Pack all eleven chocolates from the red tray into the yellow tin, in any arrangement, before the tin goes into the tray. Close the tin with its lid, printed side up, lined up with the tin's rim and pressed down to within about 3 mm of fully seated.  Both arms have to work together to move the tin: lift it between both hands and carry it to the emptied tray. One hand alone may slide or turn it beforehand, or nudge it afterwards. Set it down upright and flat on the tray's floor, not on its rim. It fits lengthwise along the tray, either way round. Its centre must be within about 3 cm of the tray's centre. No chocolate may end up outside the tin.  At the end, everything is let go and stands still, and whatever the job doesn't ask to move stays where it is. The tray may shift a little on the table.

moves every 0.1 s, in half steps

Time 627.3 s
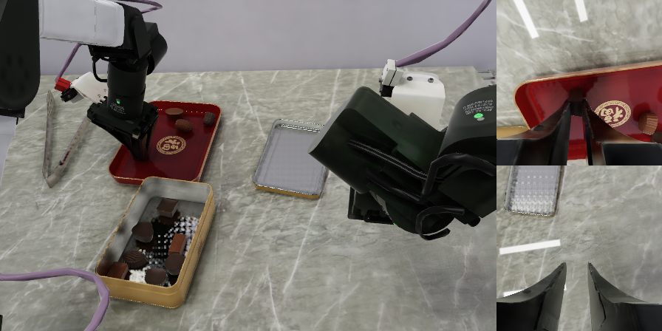C542 R541598342513558581599499485027 L448626396468594509527500596016

L505388494516542498500
L512344486519578499500
L533352464517606500500
L557386442516622501500
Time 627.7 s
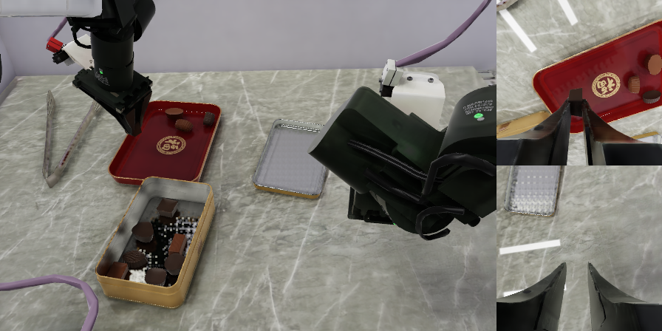C542 R541598342513558581599499485027 L449608394473593526554493584016

L588446407510630503500
L612484392506636505500
L623496387510636503500
L626488392514636499500
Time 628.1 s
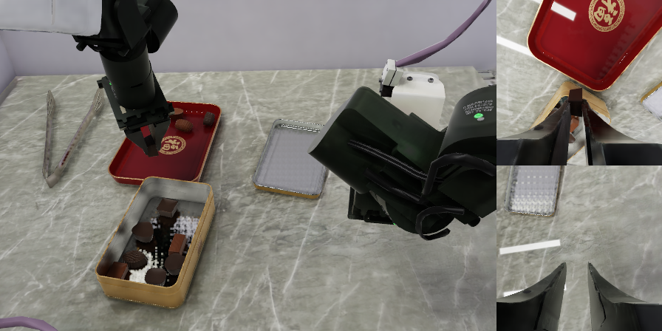C542 R541598342513558581599499485027 L463607376489593536593497536016

L615484407518626494500
L605488420517618493500
L575536451513582493500
L551584471508552494500
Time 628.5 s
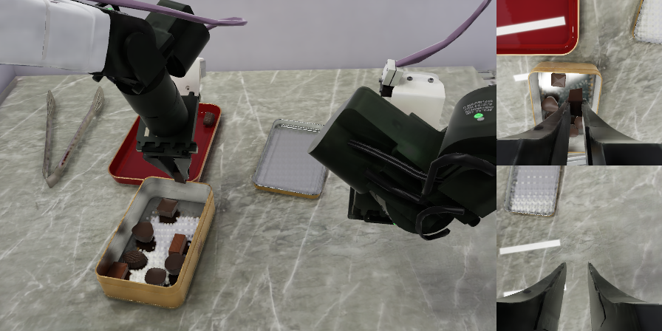C542 R541598342513558581599499485027 L476609363509591540599497486016

L527604490496526498500
L518606504488514501500
L521572512490508500500
L520544510495506496500
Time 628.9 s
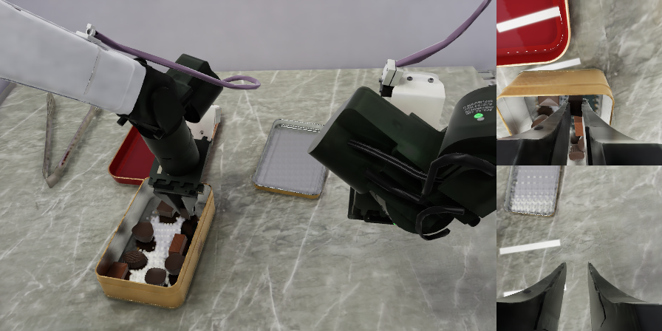C542 R541598342513558581599499485027 L476626361506594532598501480016

L519508509500504493500
L517494510504504492500
L515494507503504493514
L515494507503504493508
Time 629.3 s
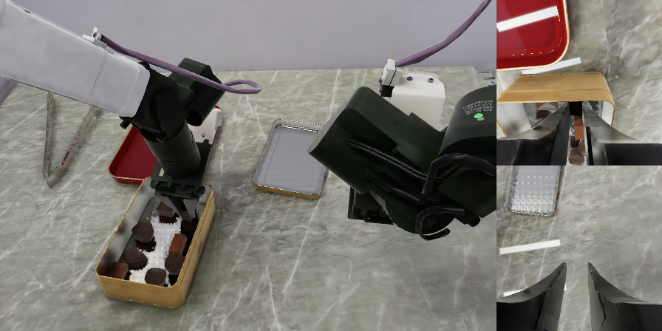C542 R541598342513558581599499485027 L476626362506594532598501479021

L515494507503502493506
L514496505503502493500
L515494507503502493500
L514496505503502493500
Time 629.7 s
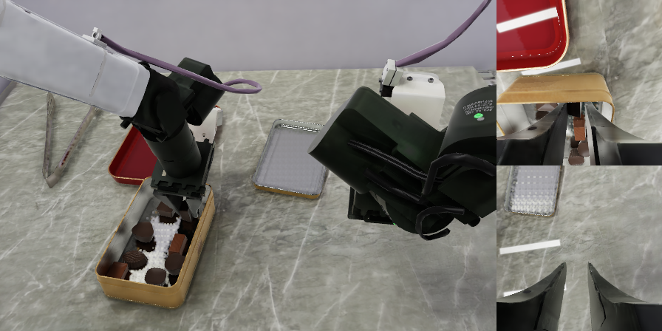C542 R541598342513558581599499485027 L477626362506594533598501479024

L511496505501502494500
L507468503507502493500
L502442499513500491500
L500398500525500484500
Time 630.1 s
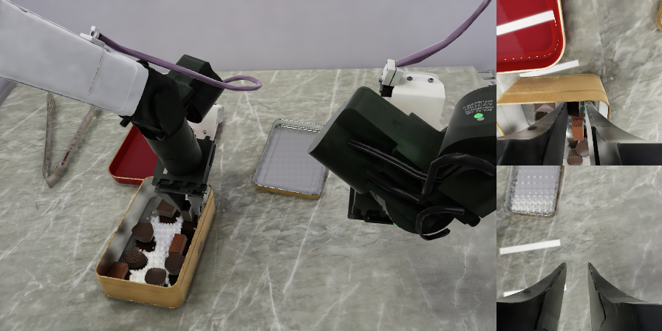C542 R541598342513558581599499485027 L478624363509593535598498479024

L499360498537500476500
L485376521525466477500
L472414543506432478500
L458476592486402481500
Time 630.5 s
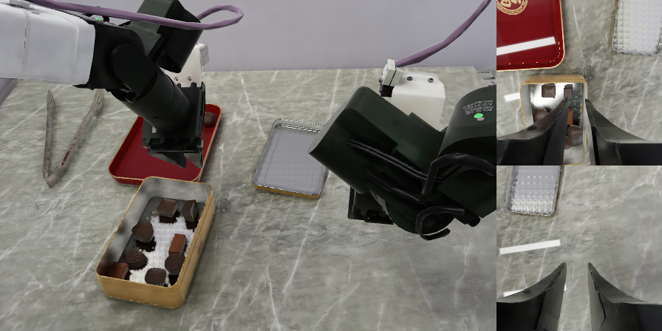C542 R541598342513558581599499485027 L479603369517584551598486489024

L446510633476382480500
L440524647475372479500
L442524638476368478500
L448524626478372476500
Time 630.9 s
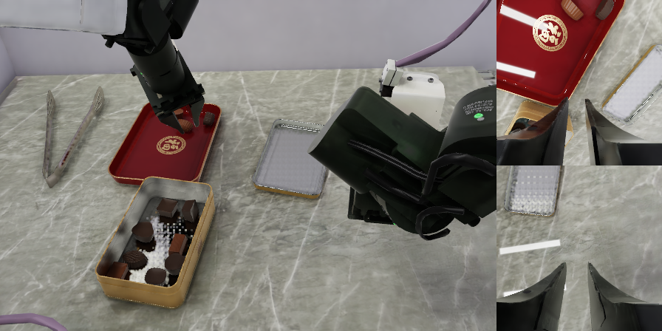C542 R541598342513558581599499485027 L474606394500588547586477545024

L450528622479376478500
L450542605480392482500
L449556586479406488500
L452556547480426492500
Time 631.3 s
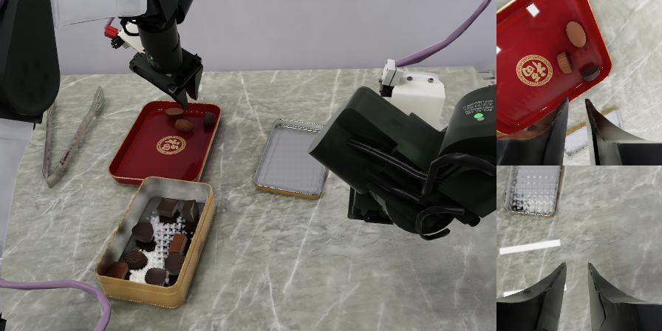C542 R541598342513558581599499485027 L471611416490591539553471580024

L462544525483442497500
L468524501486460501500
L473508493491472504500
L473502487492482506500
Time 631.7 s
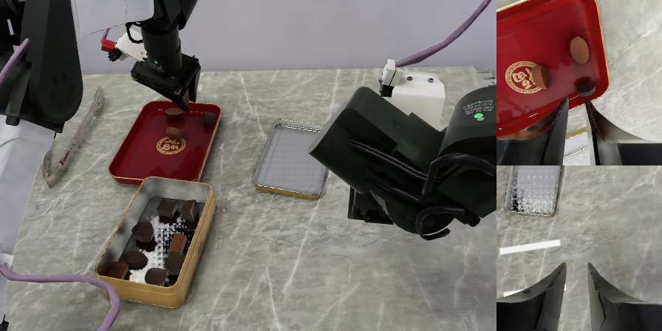C542 R541598342513558581599499485027 L469615419488593533538473588024

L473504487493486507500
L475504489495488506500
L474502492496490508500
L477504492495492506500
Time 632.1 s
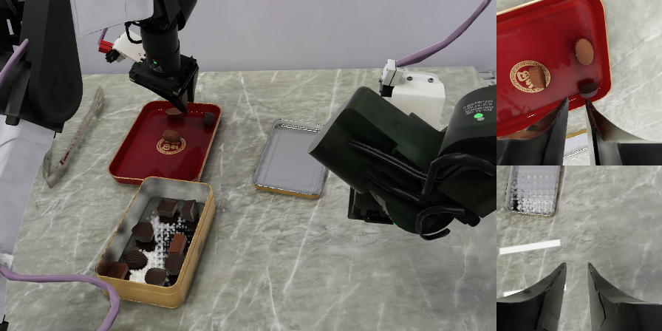C542 R541598342513558581599499485027 L468615418485594532536475590024

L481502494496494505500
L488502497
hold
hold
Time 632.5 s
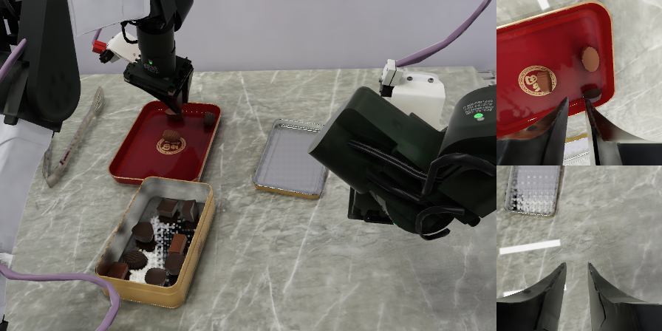C542 R541598342513558581599499485027 L466615417483594530534477591024

L504500499
L504500499
L504500499
L504502499
L504500499
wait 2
L495502486500500500512
L488504474500500500512
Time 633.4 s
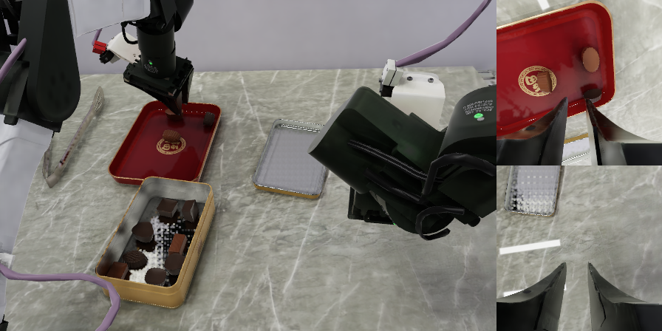C542 R541598342513558581599499485027 L465617416482594529534478592030

L480504458502500499509
L478482456506502498500
L485462479515500497500
L491456501516500496500
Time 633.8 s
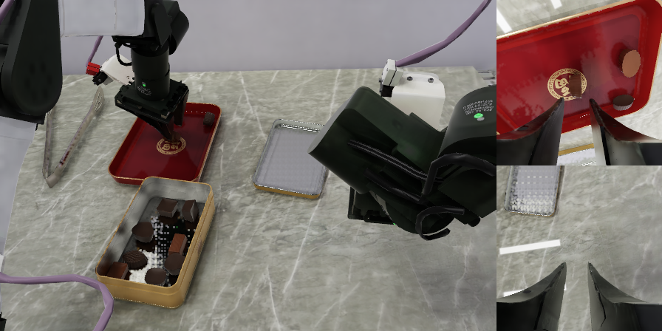C542 R541598342513558581599499485027 L463621408481595525534483592035

L495476511512502496500
L493500507
L491518501500502500500
L493530500496502501500
